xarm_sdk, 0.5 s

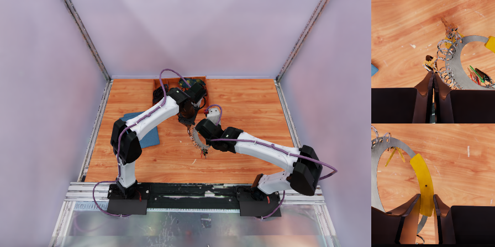R 237 -87 142, 70 6 -71, 16 -98 8, 18. L 283 18 165, 26 -18 -95, -38 -92 7, 2. Camera -167 19 944, 51 2 -86, 1 -100 -1
right.set_servo_cartesian([237.3, -86.5, 141.6, 173.7, -44.3, 13.9])
right.set_gripper_position(172)
left.set_servo_cartesian([283.3, 18.4, 165.2, 175.6, -18.0, -20.8])
left.set_gripper_position(21)

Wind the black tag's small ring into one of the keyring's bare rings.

right.set_servo_cartesian([236.9, -86.0, 141.6, 174.0, -44.2, 13.7])
right.set_gripper_position(0)
left.set_servo_cartesian([287.1, 12.1, 159.2, 175.7, -17.5, -19.9])
left.set_gripper_position(0)
